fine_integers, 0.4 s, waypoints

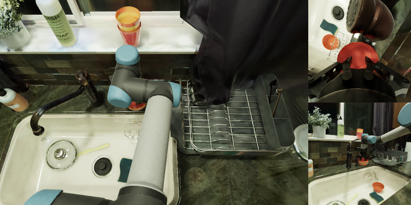R 779 15 42, 0 0 -100, 91 42 0, 45. Camera 358 -74 823, 45 1 -89, 1 -100 -1
77937,1545,4221,16897,26442,8,4497

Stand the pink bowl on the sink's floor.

77855,1486,3922,16929,26450,-6,4503
